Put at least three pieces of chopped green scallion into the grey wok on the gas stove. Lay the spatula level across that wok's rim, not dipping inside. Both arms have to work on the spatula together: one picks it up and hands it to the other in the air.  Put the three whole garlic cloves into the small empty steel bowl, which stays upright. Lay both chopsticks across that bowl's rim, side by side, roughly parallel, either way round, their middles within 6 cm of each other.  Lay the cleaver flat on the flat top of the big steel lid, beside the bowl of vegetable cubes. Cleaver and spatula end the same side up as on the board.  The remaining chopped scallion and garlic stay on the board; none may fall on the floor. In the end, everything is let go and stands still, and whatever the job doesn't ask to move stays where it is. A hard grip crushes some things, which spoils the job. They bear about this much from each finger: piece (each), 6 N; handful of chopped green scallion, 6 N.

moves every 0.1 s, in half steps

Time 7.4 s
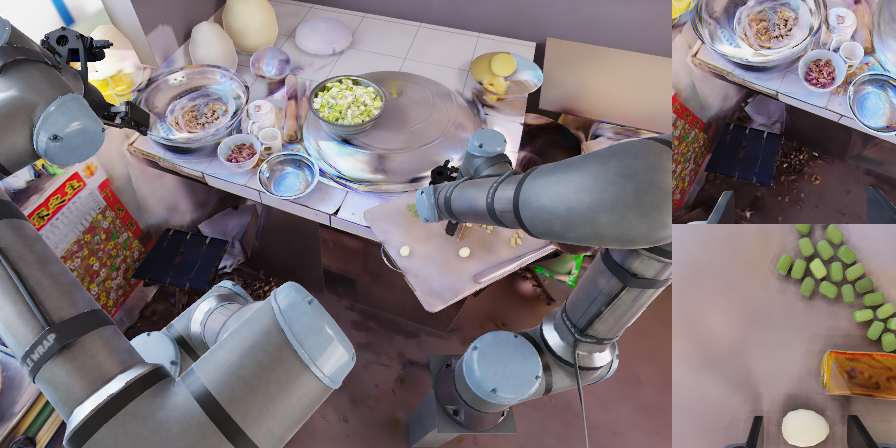C555 R579731409500600500550500587053 L399630395500588547600500501088

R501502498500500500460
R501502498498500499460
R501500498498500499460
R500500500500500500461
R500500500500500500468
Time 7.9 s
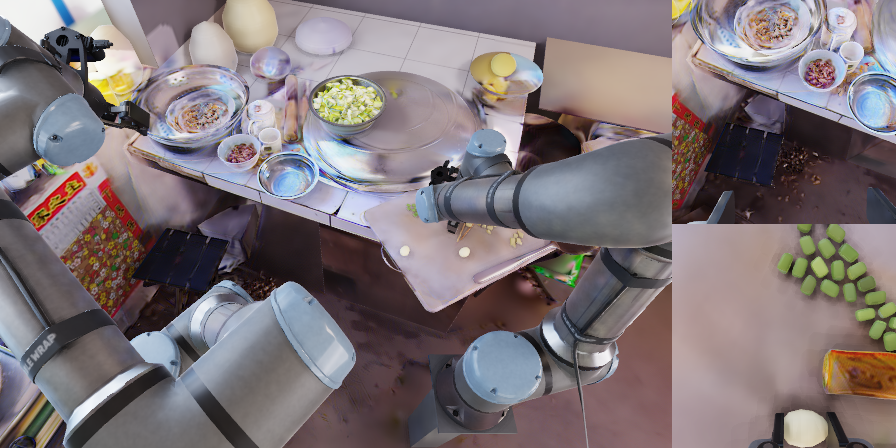C555 R579731409500600500550500587032 L399630395500588547600500501088

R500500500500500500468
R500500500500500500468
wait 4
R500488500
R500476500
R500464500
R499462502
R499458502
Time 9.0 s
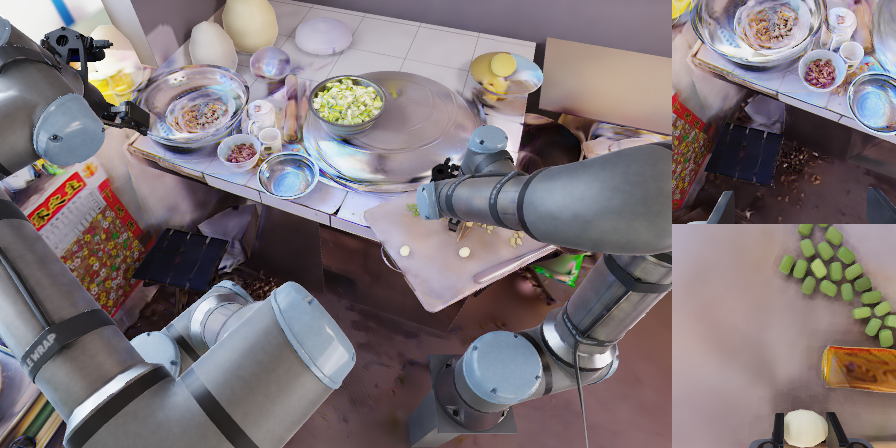C555 R579729409500600499550500587032 L399630395500588547600500501088

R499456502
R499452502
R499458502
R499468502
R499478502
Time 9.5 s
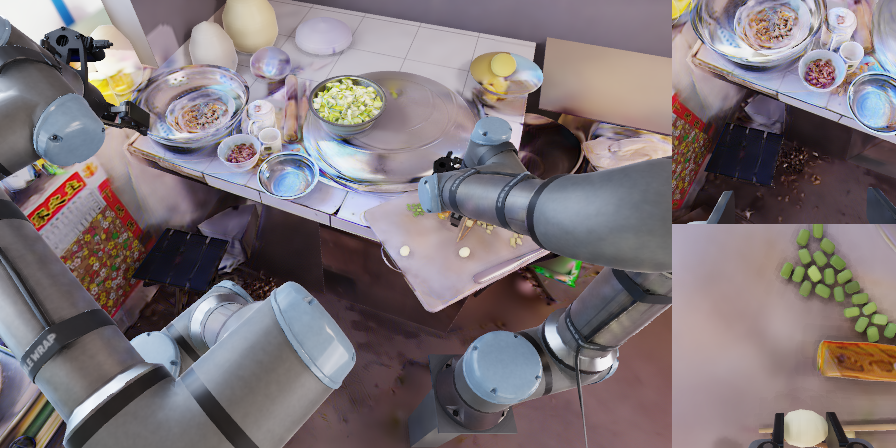C555 R579723409500600499550500587032 L399630395500588547600500501088

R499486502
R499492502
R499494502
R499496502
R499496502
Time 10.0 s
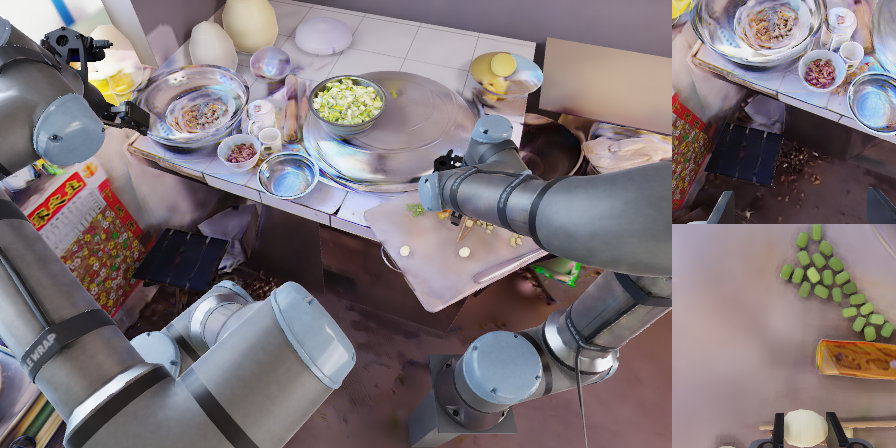C555 R579722409500600500550500587032 L399630395500588547600500501088

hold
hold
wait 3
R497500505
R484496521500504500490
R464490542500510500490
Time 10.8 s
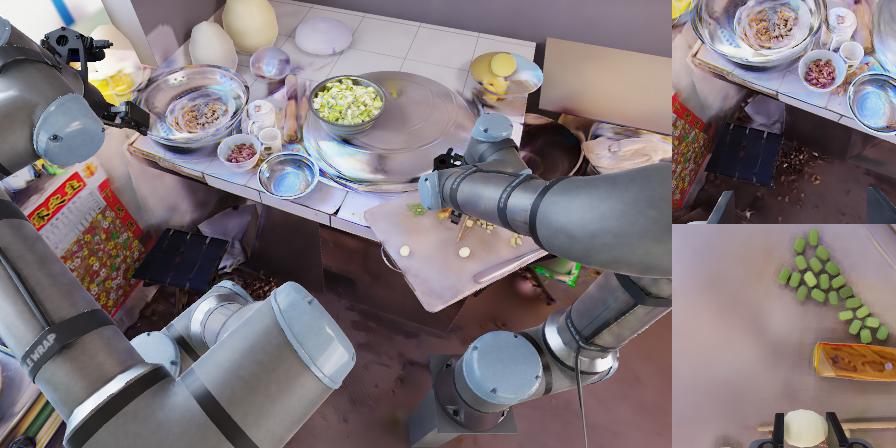C555 R579721410500600500550500586032 L399630395500588547600500501088

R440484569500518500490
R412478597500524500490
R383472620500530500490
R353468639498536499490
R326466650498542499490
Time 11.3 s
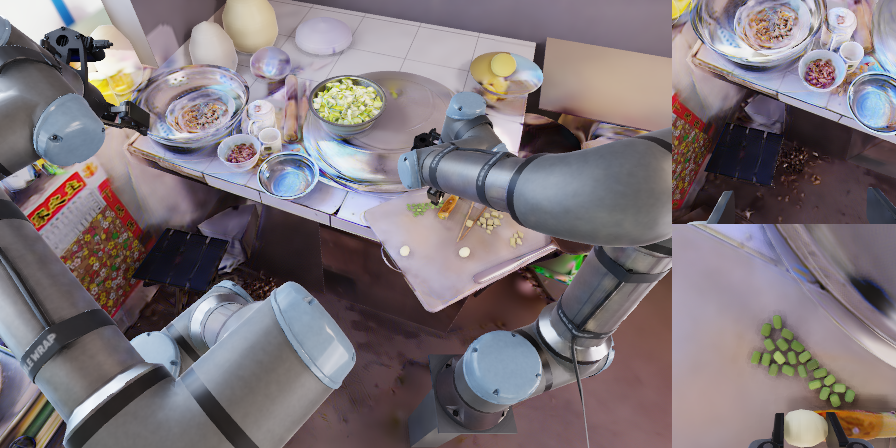C555 R565717425500600500561500579032 L399630395500588547600500501088

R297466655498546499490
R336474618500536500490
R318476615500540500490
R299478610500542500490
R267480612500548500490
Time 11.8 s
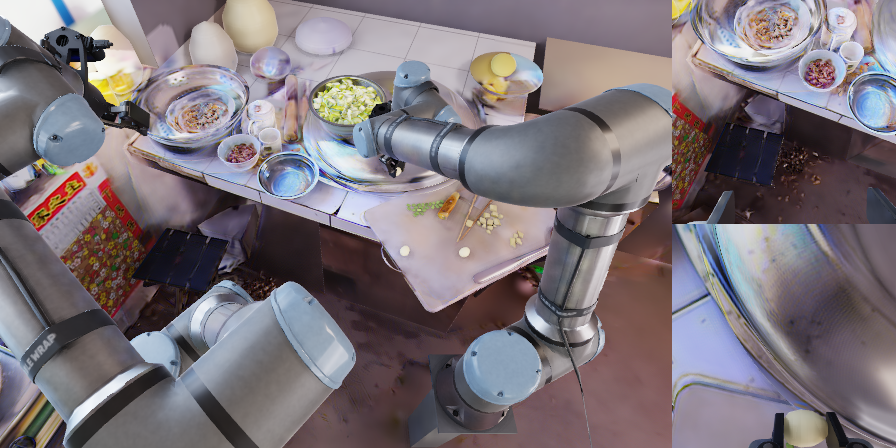C555 R537712445500600500577500564032 L399630395500588547600500501088

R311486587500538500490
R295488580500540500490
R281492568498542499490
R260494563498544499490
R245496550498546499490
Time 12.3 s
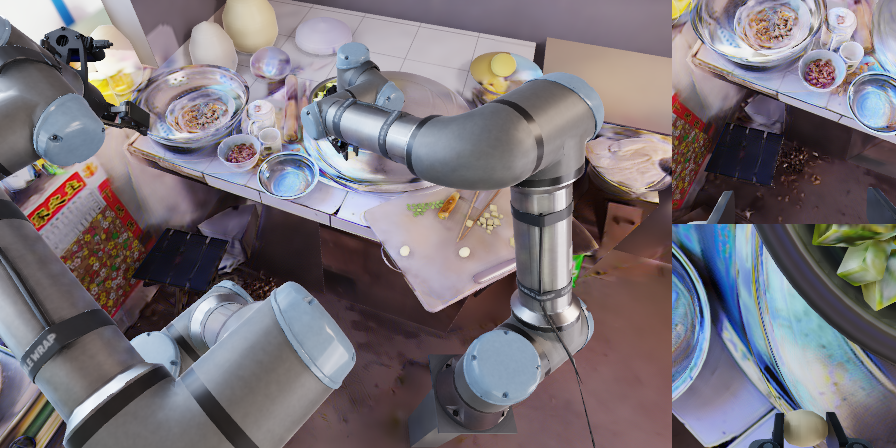C555 R504710458500600500589500545032 L399630395500588547600500501088

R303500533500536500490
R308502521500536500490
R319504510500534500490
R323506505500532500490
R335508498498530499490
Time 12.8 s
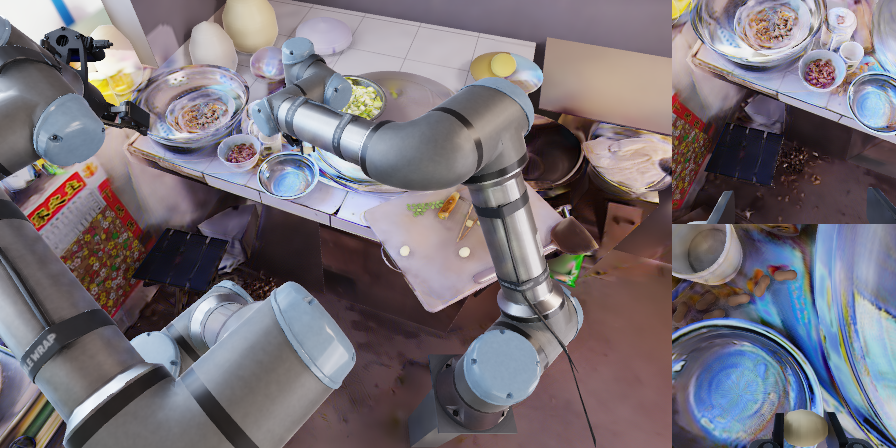C555 R474709462500600500596500528032 L399630395500588547600500501088

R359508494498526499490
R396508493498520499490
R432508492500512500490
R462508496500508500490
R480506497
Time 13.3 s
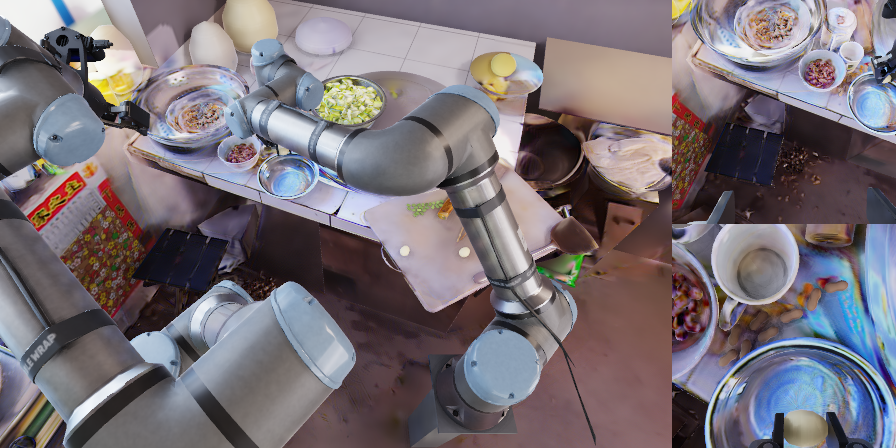C555 R459710461500600500598500518032 L399630395500588547600500501088

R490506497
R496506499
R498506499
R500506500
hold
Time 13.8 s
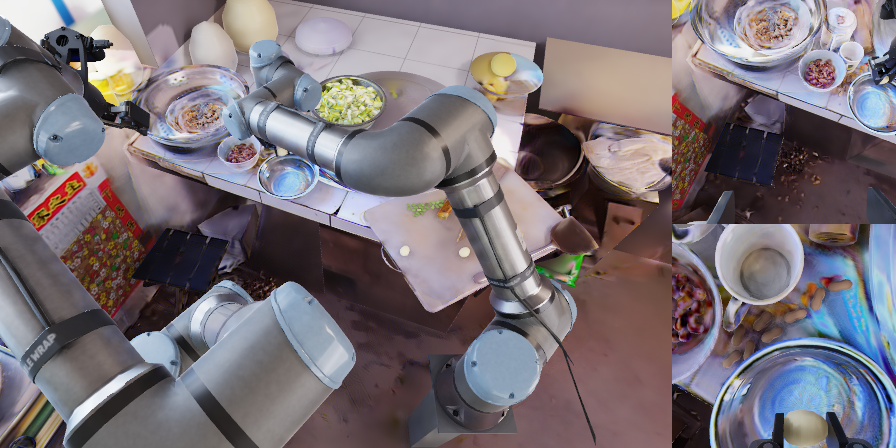C555 R458710461500600500598500518032 L399630395500588547600500501088

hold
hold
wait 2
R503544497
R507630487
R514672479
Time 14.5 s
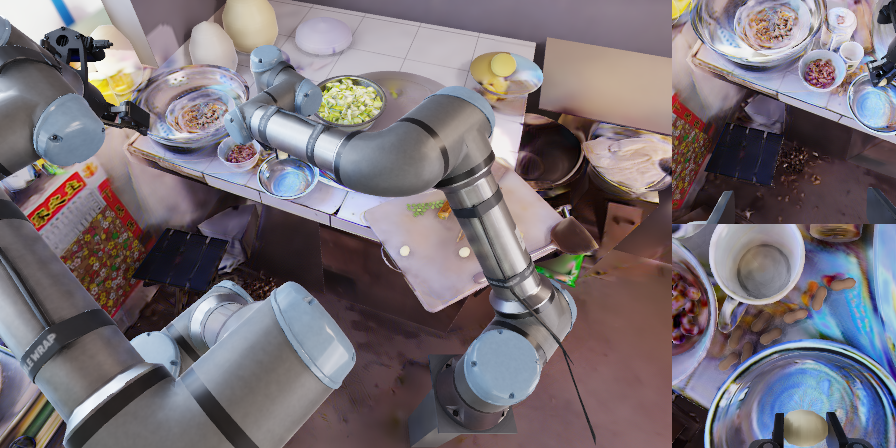C555 R458716460500600500598500518032 L399630395500588547600500501088

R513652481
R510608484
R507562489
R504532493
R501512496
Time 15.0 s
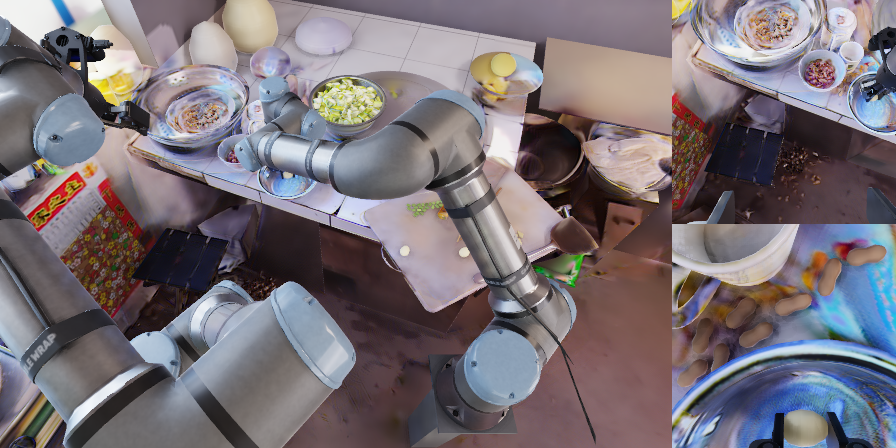C555 R460733458500600500598500518032 L399630395500588547600500501088

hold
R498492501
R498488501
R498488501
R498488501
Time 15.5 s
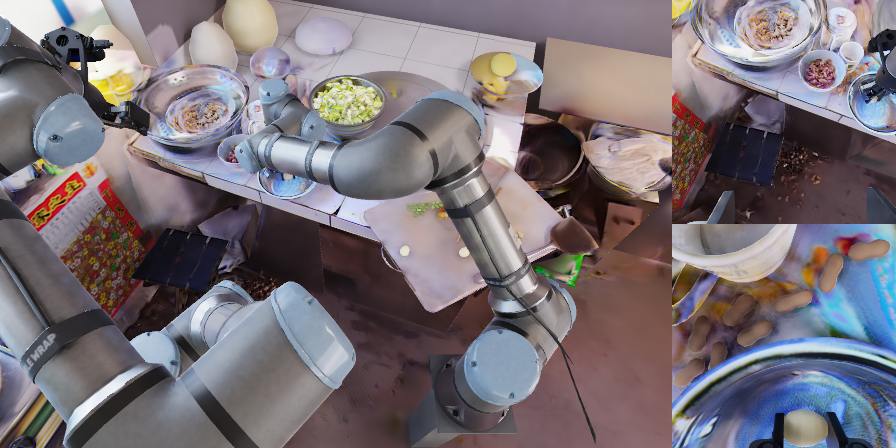C555 R460733458500600500598500518032 L399630395500588547600500501088

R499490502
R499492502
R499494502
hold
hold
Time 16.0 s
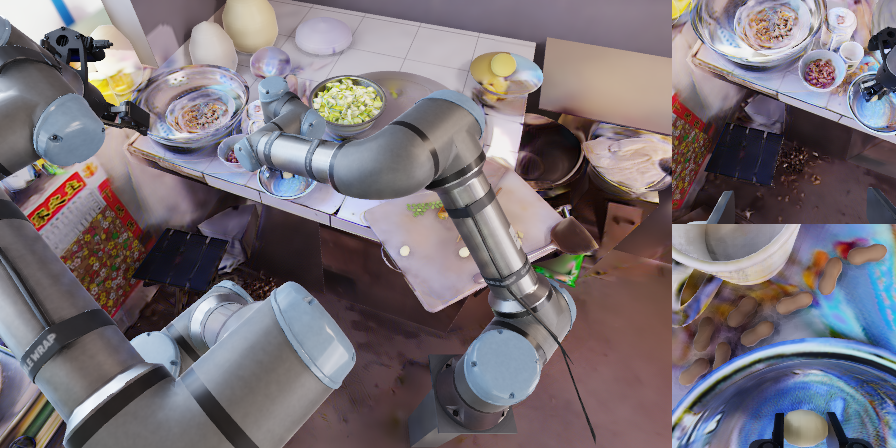C555 R460732458500600500598500518032 L399630395500588547600500501088

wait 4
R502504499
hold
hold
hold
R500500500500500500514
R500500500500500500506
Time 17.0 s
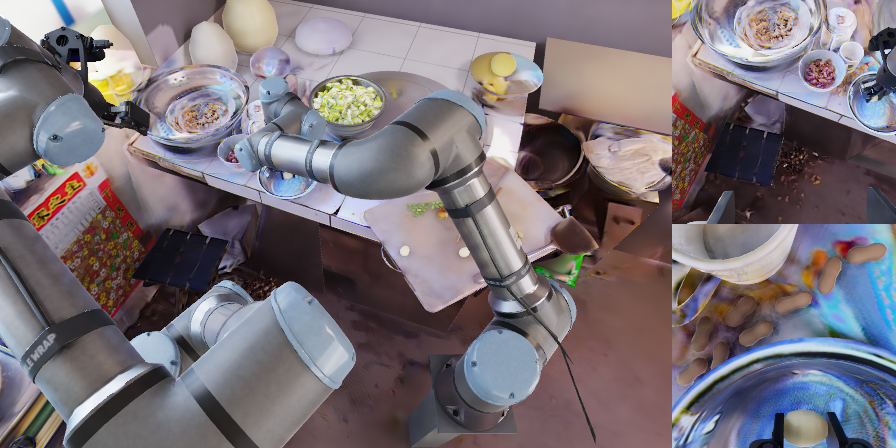C555 R460732458500600500598500518032 L399630395500588547600500501088

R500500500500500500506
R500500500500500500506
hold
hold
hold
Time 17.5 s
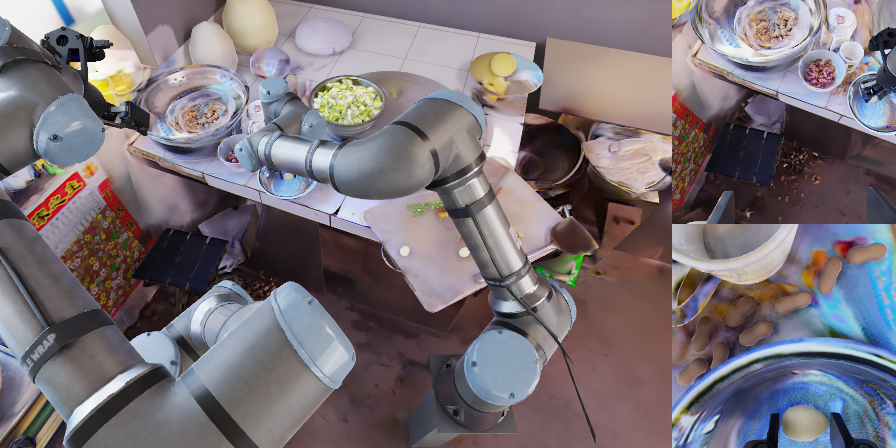C555 R460732458500600500598500518038 L399630395500588547600500501088

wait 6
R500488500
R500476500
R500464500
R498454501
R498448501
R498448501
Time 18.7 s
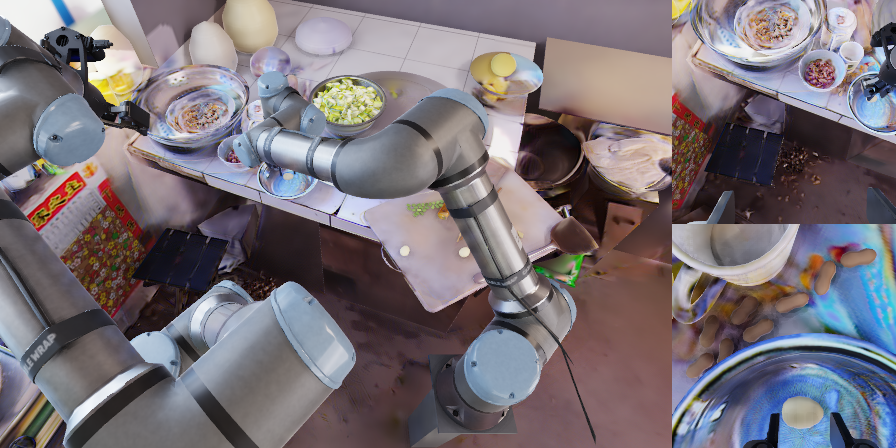C555 R460728458500600500598500518038 L399630395500588547600500501088

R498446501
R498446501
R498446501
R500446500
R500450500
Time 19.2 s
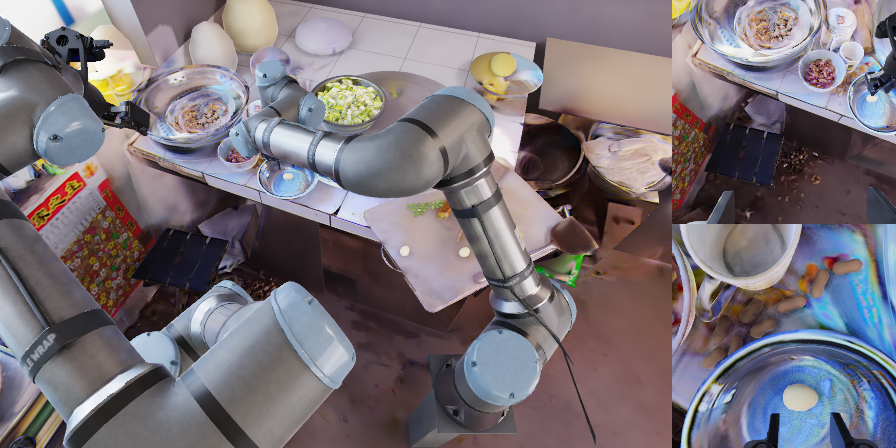C555 R460720458500600500598500518038 L399630395500588547600500501088

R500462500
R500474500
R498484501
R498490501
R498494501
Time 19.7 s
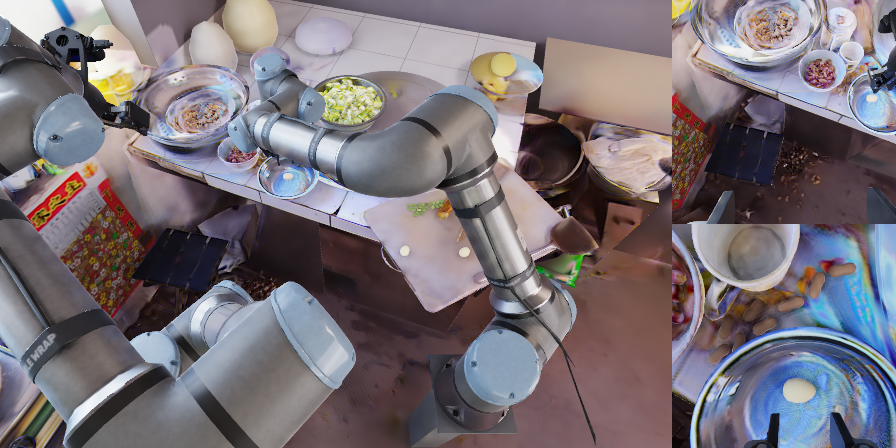C555 R460717458500600500598500518038 L399630395500588547600500501088

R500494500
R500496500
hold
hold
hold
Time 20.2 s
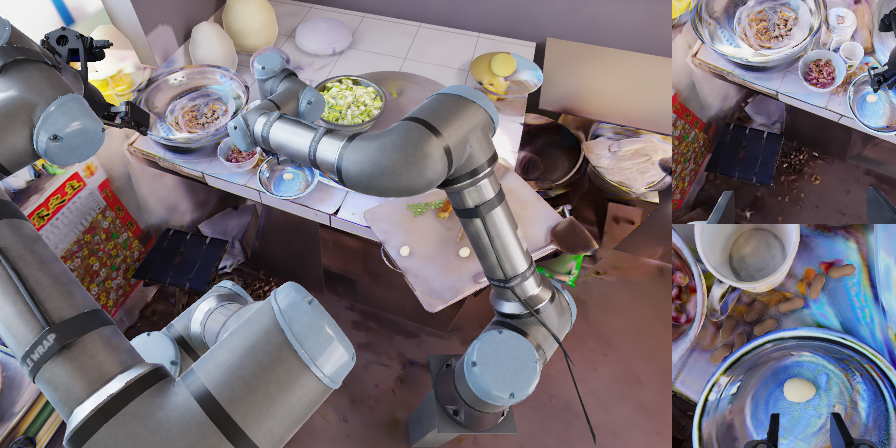C555 R460716458500600500598500518038 L399630395500588547600500501088

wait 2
R508500500
R529496499500504500500
R565492499500510500500
R606486497500518500500
R650482490500526500500
R691478480500532500500
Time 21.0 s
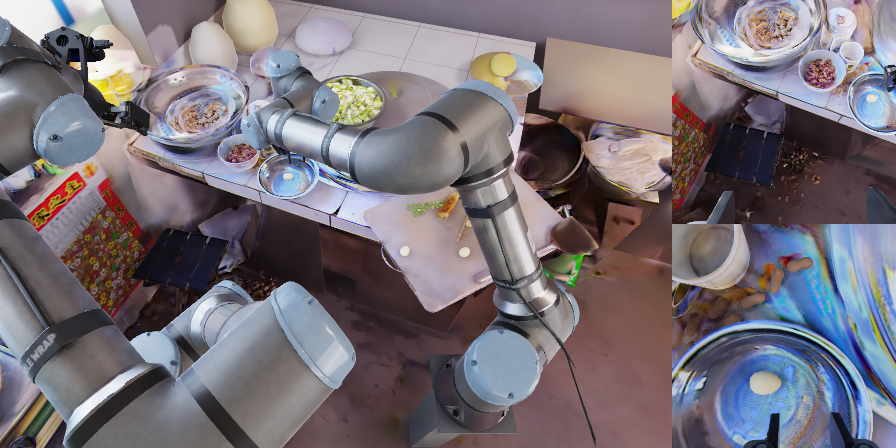C555 R471715458500600500599500511038 L399630395500588547600500501088

R729478464500538500500
R759480445500544500500
R708486450500534500500
R723492431500538500500
R737498410500540500500
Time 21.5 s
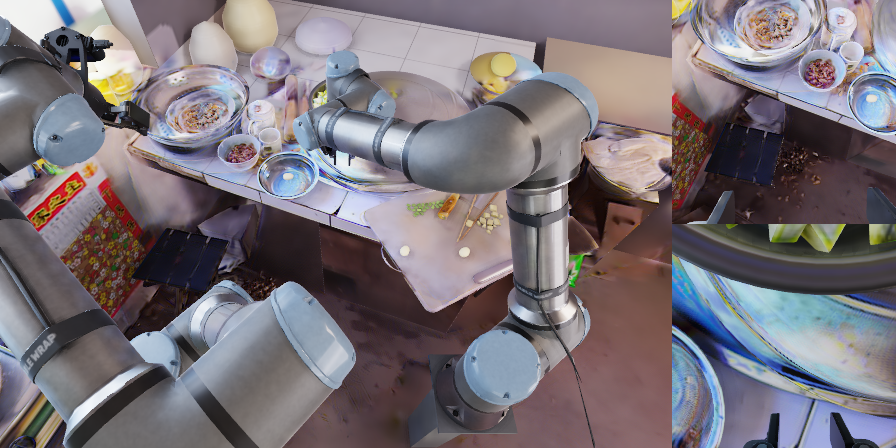C555 R505712451500600500600500492038 L399630395500588547600500501088

R688500422500534500500
R711506399500538500500
R724514373500542500500
R679514394500534500500
R694520369500538500500
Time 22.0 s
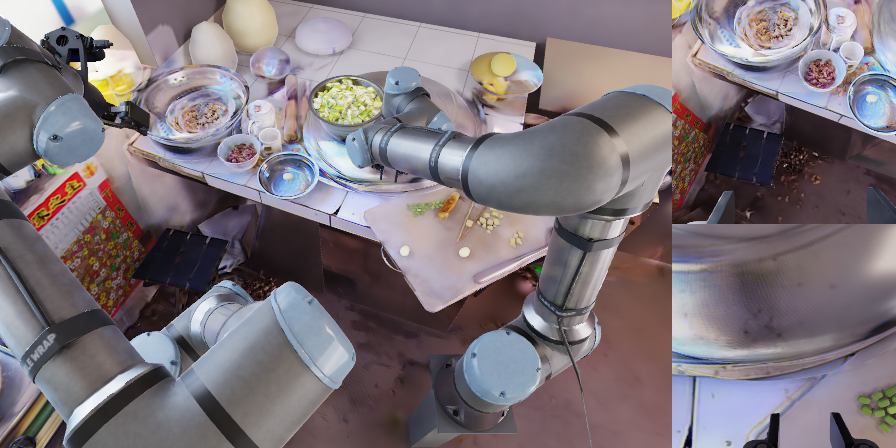C555 R537712436500600500596500472038 L399630395500588547600500501088

R698528348500540500500
R658524374500532500500
R663532355500534500500
R659538344500536500500
R659544329500538500500
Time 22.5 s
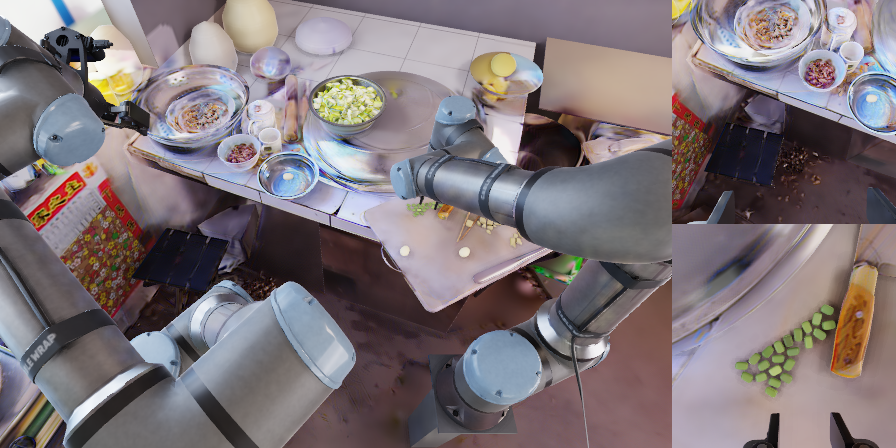C555 R563716415500600500589500455038 L399630395500588547600500501088

R650548325500538500500
R629548335500534500500
R601542359500528500500
R573534395500520500500
R545522431500514500500
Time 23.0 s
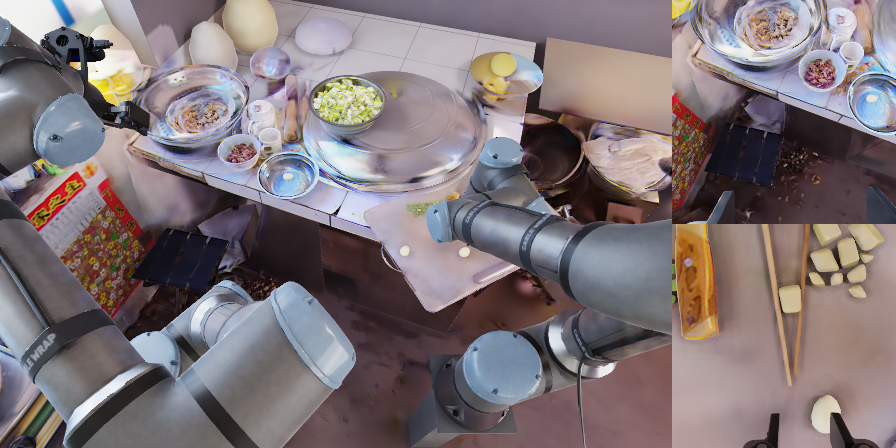C555 R581722392500600500581500441038 L399630395500588547600500501088

R525514461500508500500
R513508481
R506504491
R503502497
hold
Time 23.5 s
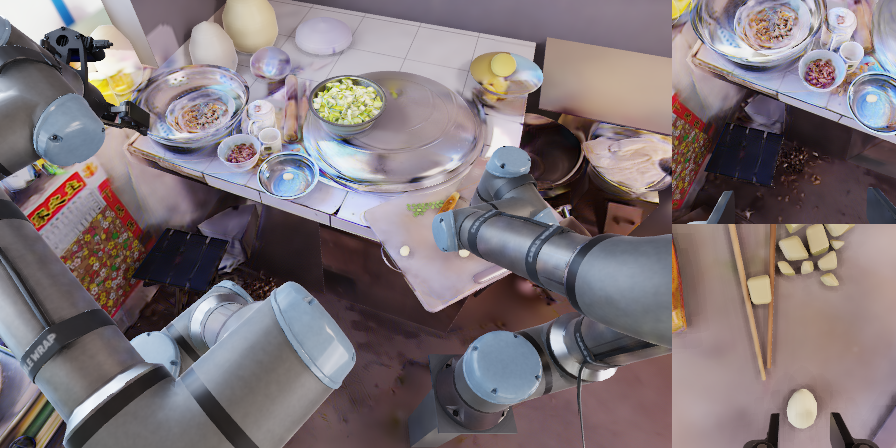C555 R583724388500600500579500439038 L399630395500588547600500501088

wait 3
R500516500
R498546499
R499560498
R499554498
R499538498
R498522499
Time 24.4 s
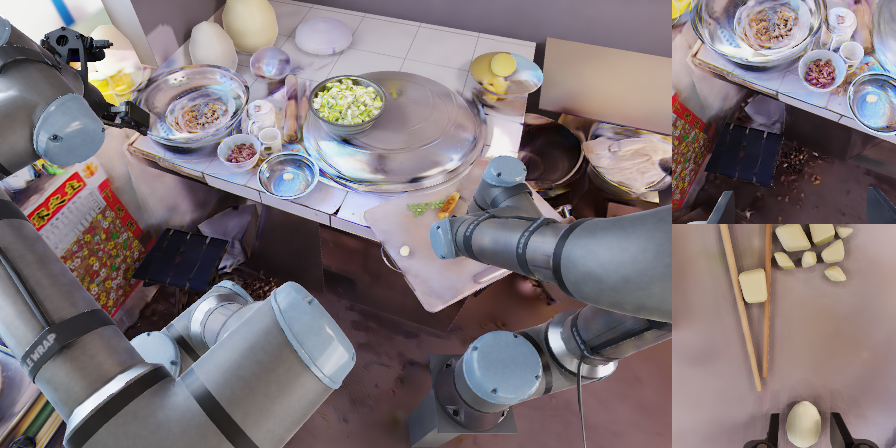C555 R583730388500600500579500439038 L399630395500588547600500501088

R498512499
R498506499
hold
hold
hold
hold
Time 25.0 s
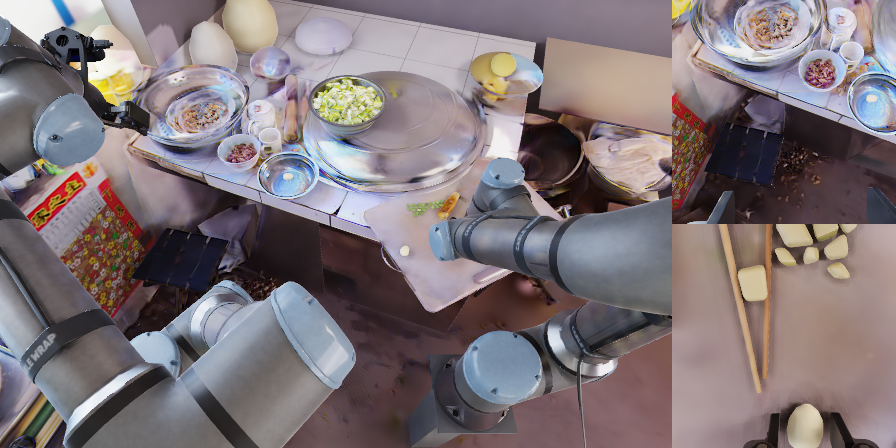C555 R583731388500600500579500439038 L399630395500588547600500501088

R500500500500500500462
R500500500500500500462
R502500501500500500462
hold
R502500501500500500474
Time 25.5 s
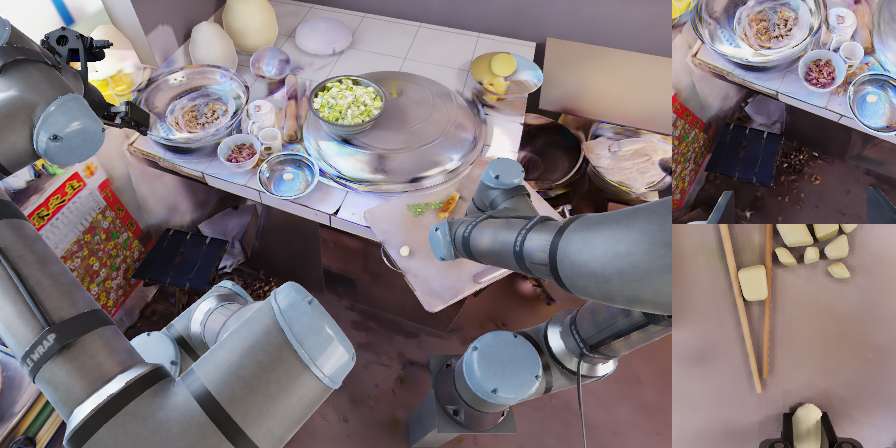C555 R583731388500600500579500439021 L399630395500588547600500501088

R500500500500500500479
R500500500500500500479
R500500500500500500479
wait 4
R500488500
R500476500
R500464500
R499454502
R499450502
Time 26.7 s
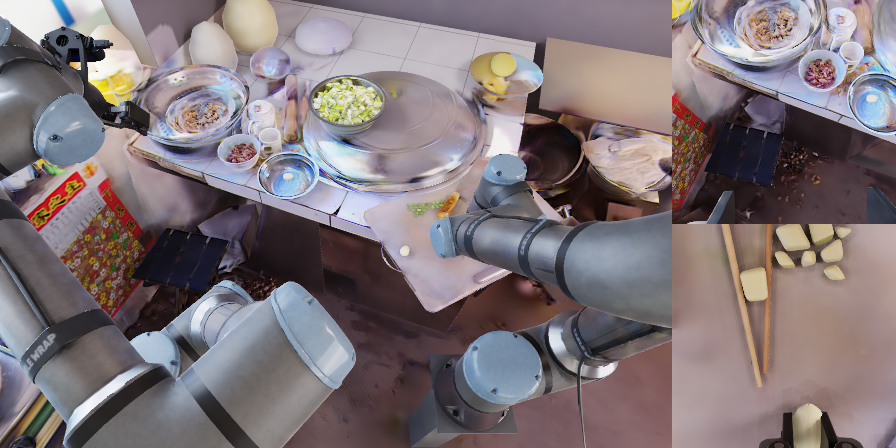C555 R583728388500600500579500439021 L399630395500588547600500501088

R499460502
R499472502
R499484502
R500490500
R500496500
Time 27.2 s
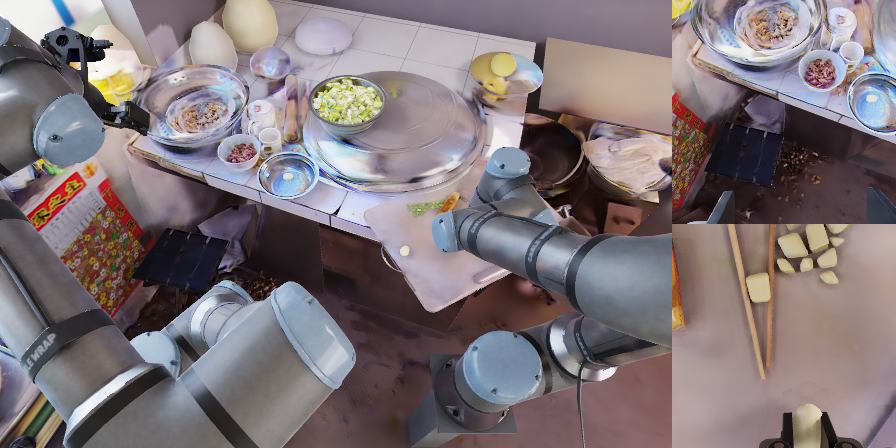C555 R583724388500600500579500439021 L399630395500588547600500501088

hold
hold
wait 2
R496500509498498499490
R480494530498494499490
R454482564498486499490
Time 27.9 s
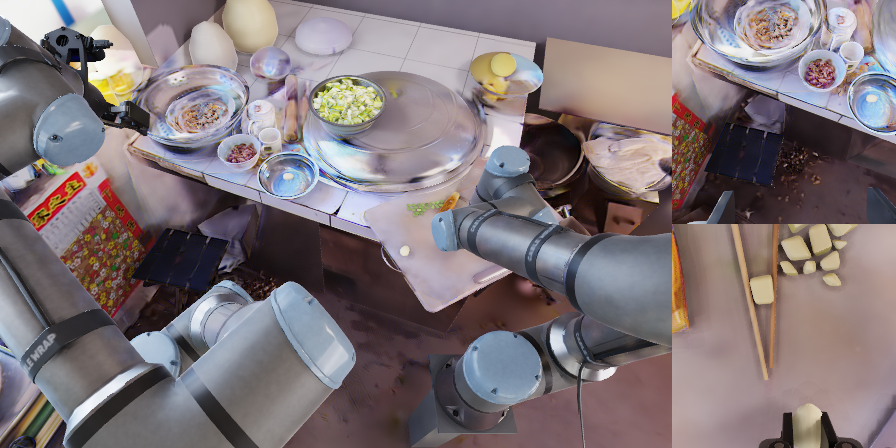C555 R582723390500600500580500439021 L399630395500588547600500501088

R418470607500476500490
R380460646500466500490
R339454679500458500490
R364464646500466500490
R334464659500460500490
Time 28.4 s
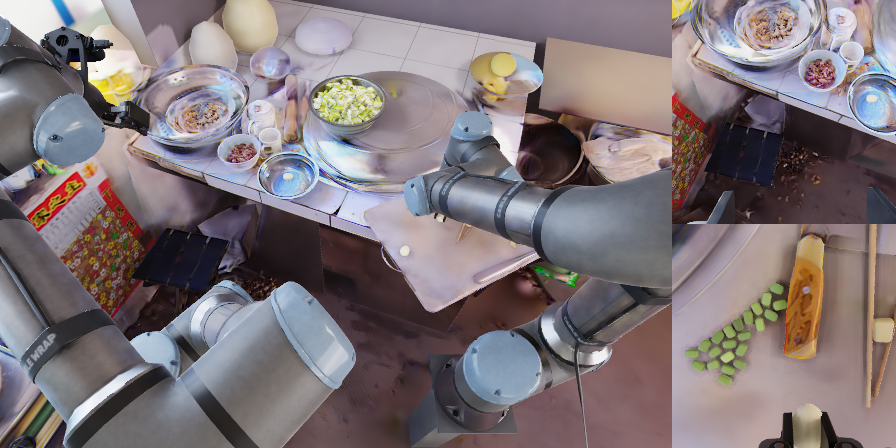C555 R565718410500600500588500453021 L399630395500588547600500501088

R298468668500456500490
R332476633500462500490
R292478644498456499490
R259484643498452499490
R300490613498460499490
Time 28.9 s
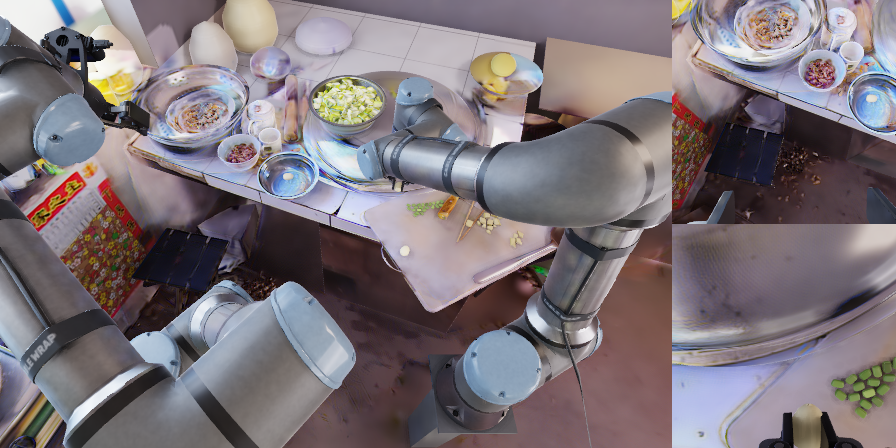C555 R537714433500600500596500474021 L399630395500588547600500501088

R266496612500456500490
R243502602500454500490
R291504577500462500490
R269510569500460500490
R262516555500458500490
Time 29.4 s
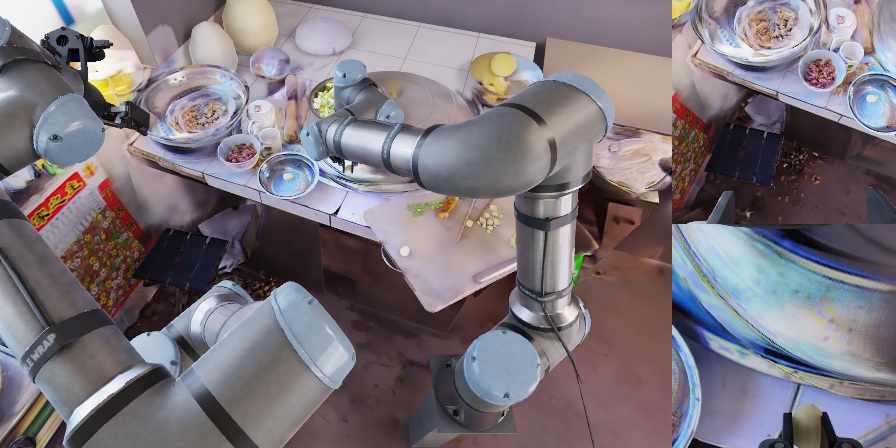C555 R503714447500600500600500495021 L399630395500588547600500501088

R252522544500458500490
R262526532500458500490
R295526518498464499490
R345522508498472499490
R398516502498482499490
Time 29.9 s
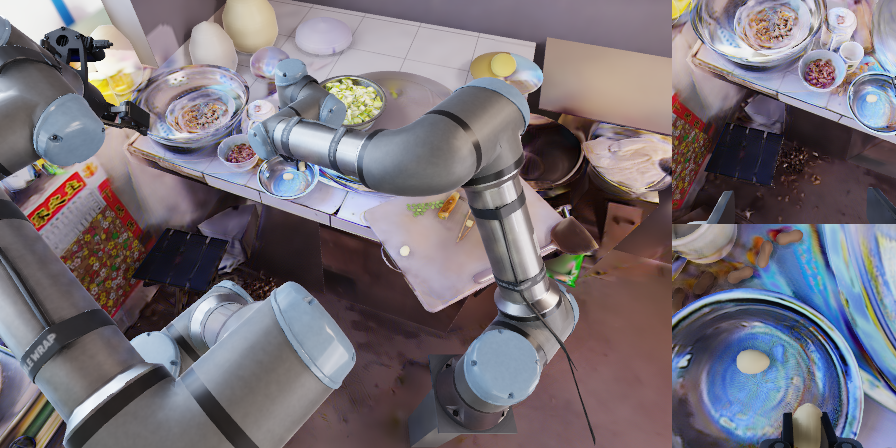C555 R470717452500600500599500515021 L399630395500588547600500501088

R440510499500490500490
R469506498
R484504498
R492502500
R496502501
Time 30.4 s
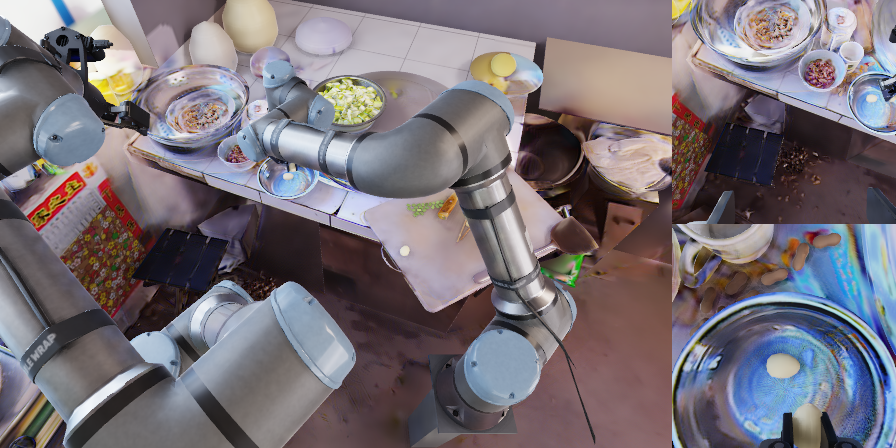C555 R465718452500600500598500518021 L399630395500588547600500501088

hold
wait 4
R501530498
R503586497
R503614495
R503600495
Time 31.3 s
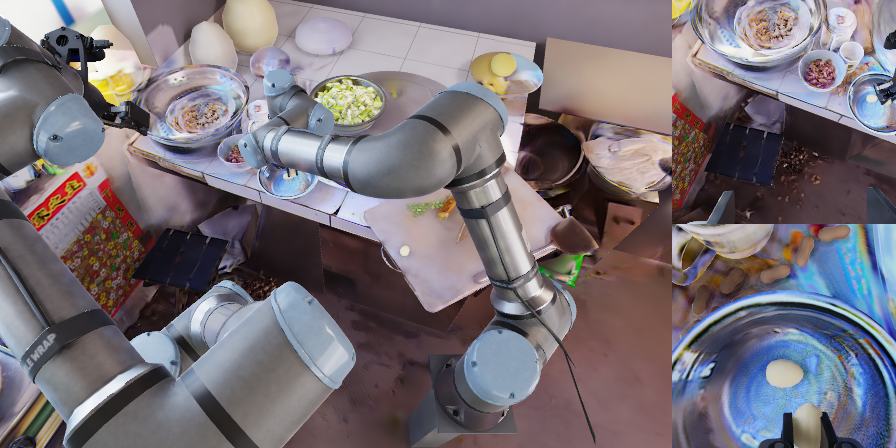C555 R465725452500600500598500518021 L399630395500588547600500501088

R503572495
R503542497
R502522499
R502510499
R501506498
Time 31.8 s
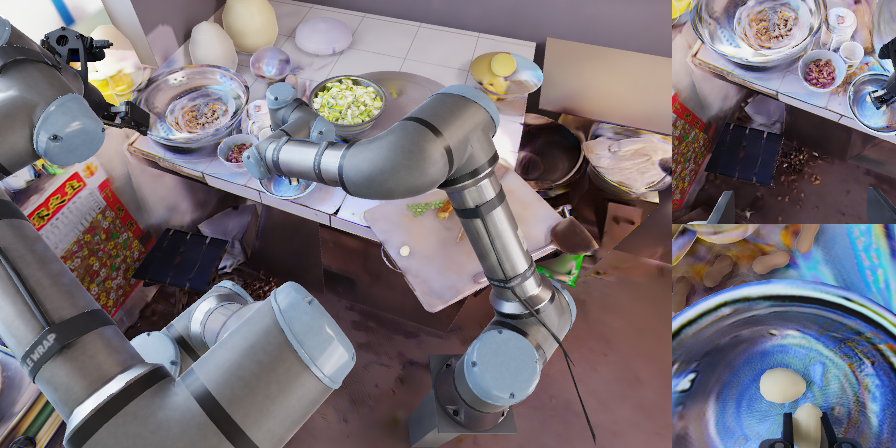C555 R465732452500600500598500518021 L399630395500588547600500501088

hold
hold
hold
hold
R500498500500500500514
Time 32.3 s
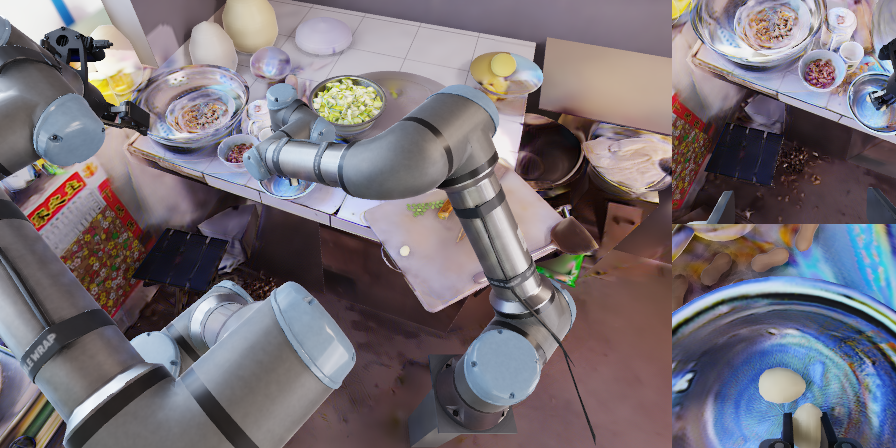C555 R465733452500600500598500518021 L399630395500588547600500501088

R500498500500500500507
R500498500500500500507
R500498500500500500507
R500498500500500500506
hold
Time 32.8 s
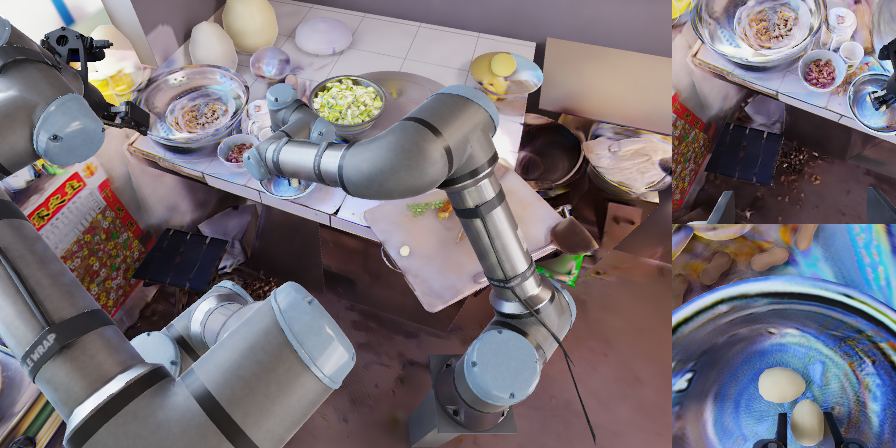C555 R465733452500600500598500518028 L399630395500588547600500501088

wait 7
R499488502
R499476502
R500466500
R500458500
R500454500
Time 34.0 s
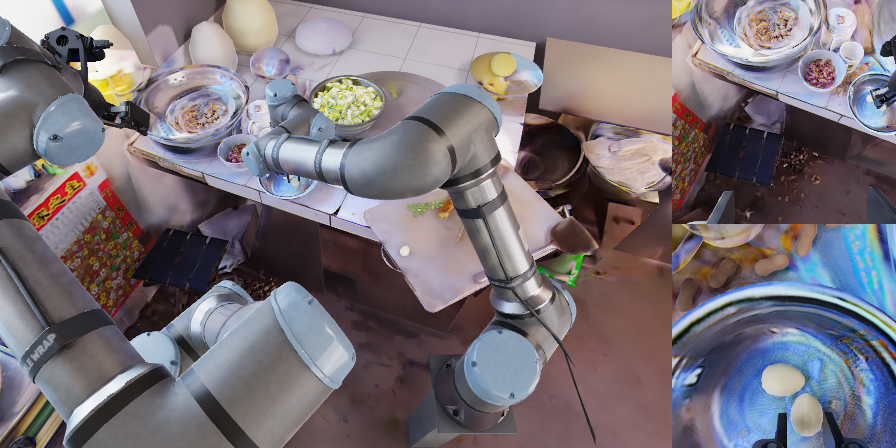C555 R465729452500600500598500518028 L399630395500588547600500501088

R502452501498500499511
R502452501498500499511
R502452501500500500511
R502452501500500500511
R502450501
